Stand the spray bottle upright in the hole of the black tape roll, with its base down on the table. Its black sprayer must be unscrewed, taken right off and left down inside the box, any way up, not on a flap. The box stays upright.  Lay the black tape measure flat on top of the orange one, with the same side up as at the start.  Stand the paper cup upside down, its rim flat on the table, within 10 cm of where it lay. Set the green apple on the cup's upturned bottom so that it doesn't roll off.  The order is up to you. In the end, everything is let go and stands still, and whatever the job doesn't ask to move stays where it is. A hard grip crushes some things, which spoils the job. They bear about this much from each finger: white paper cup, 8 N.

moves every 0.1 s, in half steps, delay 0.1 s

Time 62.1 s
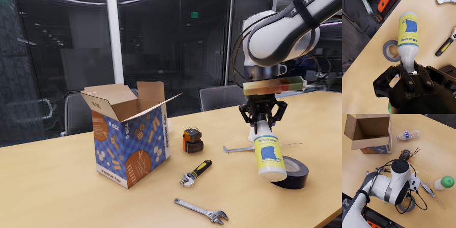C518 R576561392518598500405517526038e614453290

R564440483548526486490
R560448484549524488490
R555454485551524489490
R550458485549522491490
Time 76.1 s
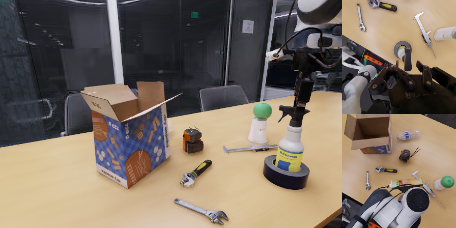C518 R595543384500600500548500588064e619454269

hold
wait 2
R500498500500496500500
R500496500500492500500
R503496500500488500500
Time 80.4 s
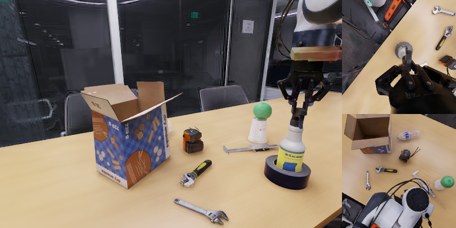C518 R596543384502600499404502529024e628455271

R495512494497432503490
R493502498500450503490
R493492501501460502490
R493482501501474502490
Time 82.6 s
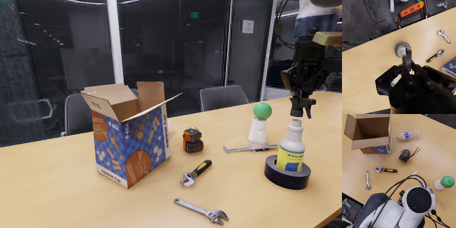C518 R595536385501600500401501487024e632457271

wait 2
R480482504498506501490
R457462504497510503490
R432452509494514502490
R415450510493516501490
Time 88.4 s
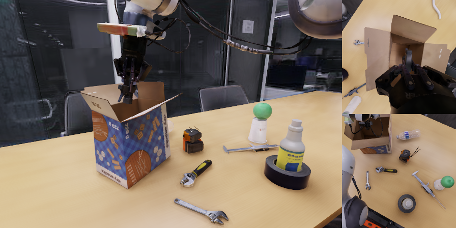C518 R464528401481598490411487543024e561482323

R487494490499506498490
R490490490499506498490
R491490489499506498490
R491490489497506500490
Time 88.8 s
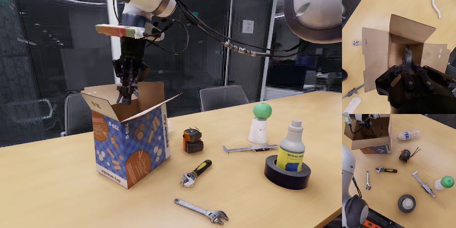C518 R463528401481598491411487544024e560483324

R494492489
R494496492
R497498497
hold
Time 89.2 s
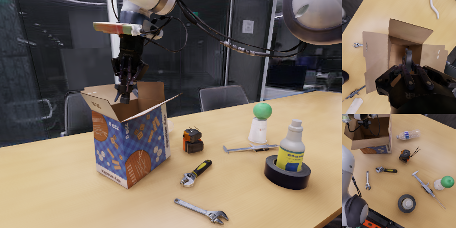C518 R462527400480598490412487546024e559483324

hold
hold
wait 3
R499530498498500494490
R497560497495500491490
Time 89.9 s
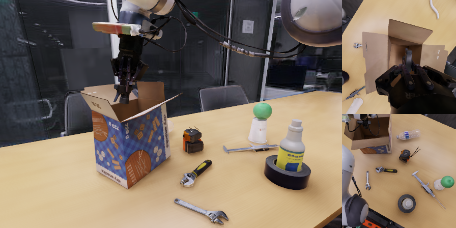C518 R462527400481598490412488546024e559484324

R497558500495500491490
R493572501497500490490
R494578499495498488490
R494566499497498490490
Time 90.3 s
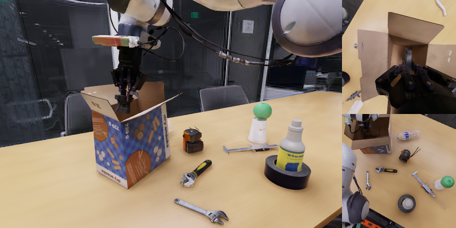C518 R462536399485598486411493546024e557487326

R496572501497498490490
R497578503497500490490
R497566503498500491490
R500572503498500491490
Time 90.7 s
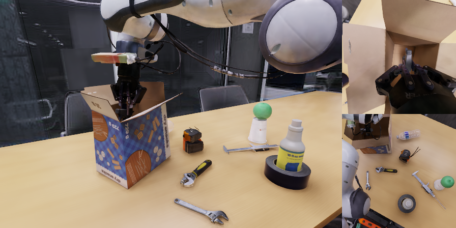C518 R461548399490598483411499546024e554492328

R498578504498498491490
R499566506499498493490
R498572507499498493490
R499576508499498493490
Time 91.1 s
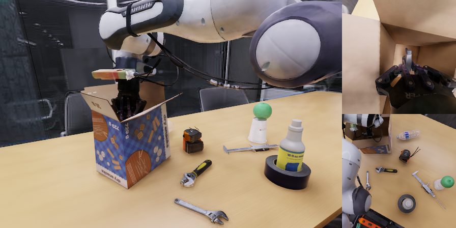C518 R462559398494598479411505545024e552497329

R500574510501498494490
R500572510501498494490
R499566511
R500562513503498497490
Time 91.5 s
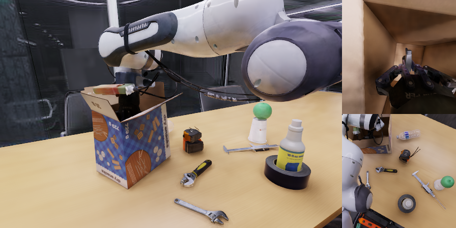C518 R462571397498597477411509545024e550502330

R500562513503498497490
R503562510502498496490
R503544510
R499526511
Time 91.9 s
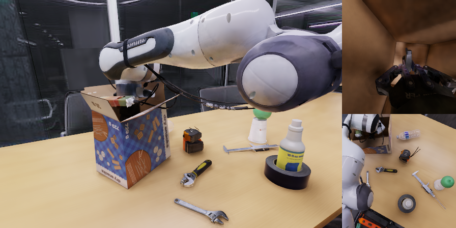C518 R463580397501597475412512545024e549506331

R497508513506496501520
R496500511507496502520
R496498511507496502520
R499500511506496501511
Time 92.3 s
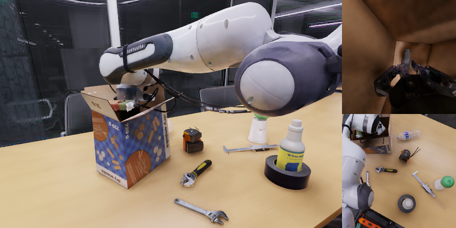C518 R463582398501597475412512545038e549507332

R504500507
R504500505
R503500503
hold
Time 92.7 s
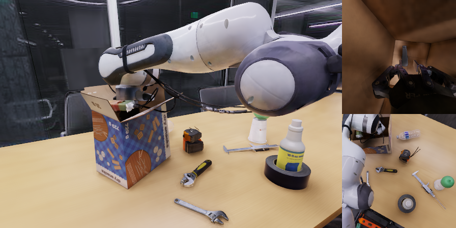C518 R462582399501597477411511545044e549507332

hold
hold
hold
hold
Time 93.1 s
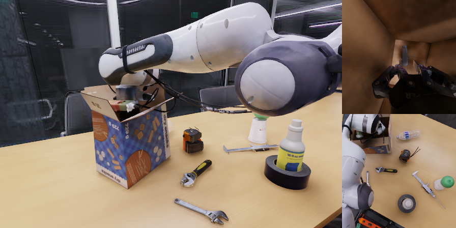C518 R462582399501597478411511544044e549507332

R499472498500500503500
R497446500501502504500
R496422498502502506500
R497408497504502507500
R499394493504502507500
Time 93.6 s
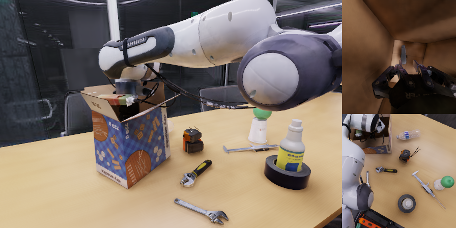C518 R461576400498598480411508544044e550505331

R502386490502502506500
R507370486504502507500
R510358487505504509500
R511350488506504511500
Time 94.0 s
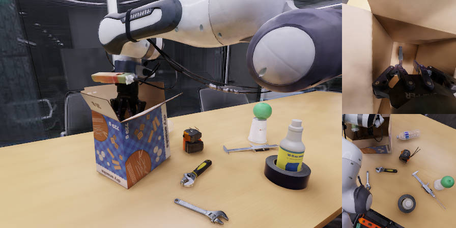C518 R460558401492598484410500544044e552497329

R515346487506504513500
R529352479505504512500
R541358468505504512500
R554388455501504507540
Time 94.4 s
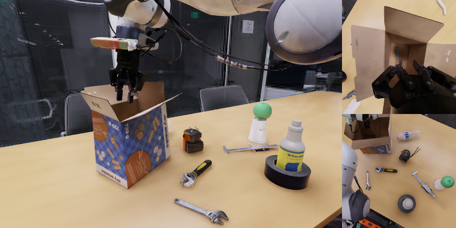C518 R461533401484598490411490544044e557488326

R562412446497504503540
R548454455497502500540
R532488466496502498532
R518510478497502497522
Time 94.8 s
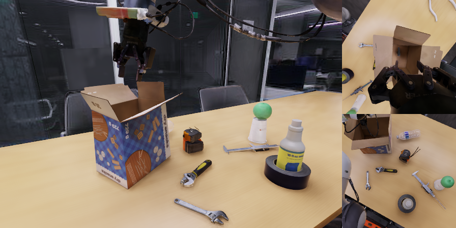C518 R467518396480598491412486545072e564477320

R508518488497502497513
R503516495
R503510497
R503504497
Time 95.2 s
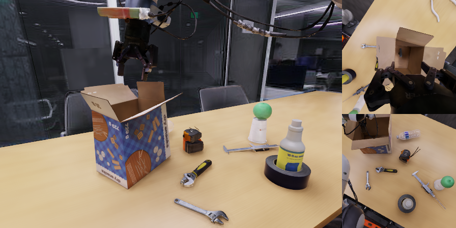C518 R469519394481598490412488545089e566474319

hold
R503496500
R503496500
hold
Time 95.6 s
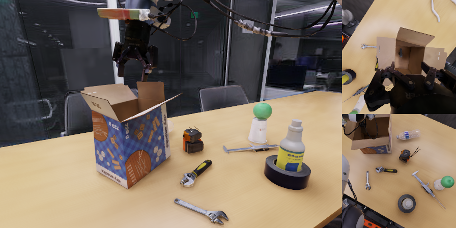C518 R469520394481598490412488545089e566474318

hold
hold
hold
hold
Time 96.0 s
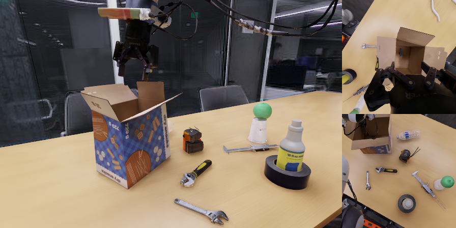C518 R469519394481598490412488545089e566474318

hold
hold
hold
hold
hold
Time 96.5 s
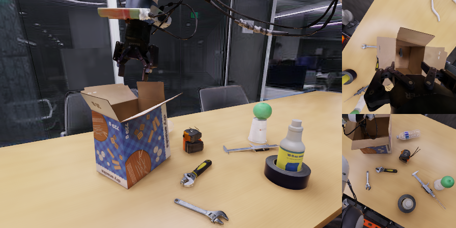C518 R469519394481598490412488546089e566474318

hold
hold
hold
hold
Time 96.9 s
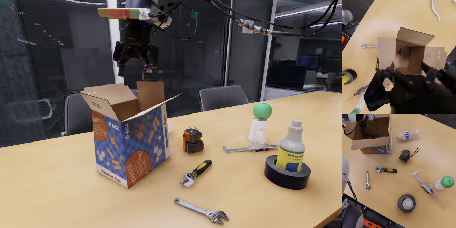C518 R469519394481598490412488546089e566474318

hold
hold
hold
hold
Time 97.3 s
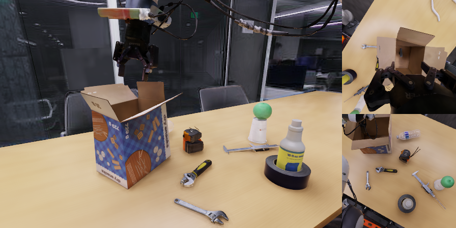C518 R469519394481598490412488546089e566474318

done
